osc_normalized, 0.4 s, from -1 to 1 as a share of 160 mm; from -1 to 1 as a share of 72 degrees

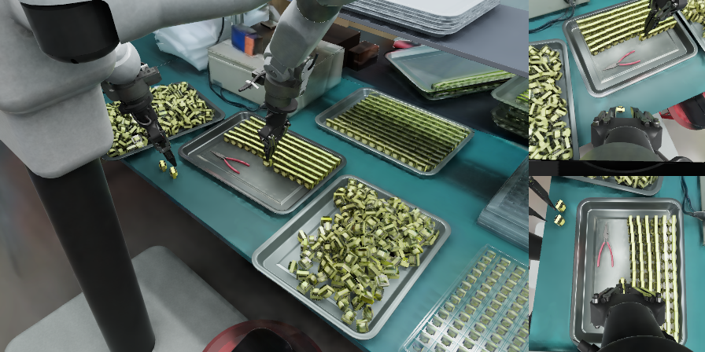R 444 -118 38, -3 16 -99, 100 9 -1, 6. L 253 40 56, 23 -20 -95, -38 -92 10, 37. Camera -222 -745 764, 55 53 -65, 69 -72 0

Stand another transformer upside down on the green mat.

[-0.107, 0.066, 0.247, 0.236, 0.072, -0.067, 1.00, 0.156, -0.107, 0.190, -0.320, 0.142, 0.148, 0.15]
